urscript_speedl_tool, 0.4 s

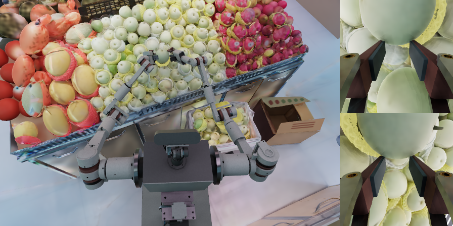R -17 1081 1037, -44 52 73, -38 -85 37, 34. L -128 1084 1004, 16 69 70, 10 70 -71, 34. Camera 2222, -1 89 46, 100 2 0

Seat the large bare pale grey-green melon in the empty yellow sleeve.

speedl(in_tool([0.001, -0.008, 0.005, 0.00, 0.00, 0.00]), a=5) # right
rq_move(142) # right
speedl(in_tool([-0.002, 0.008, 0.009, 0.00, 0.00, 0.00]), a=5) # left
rq_move(145) # left
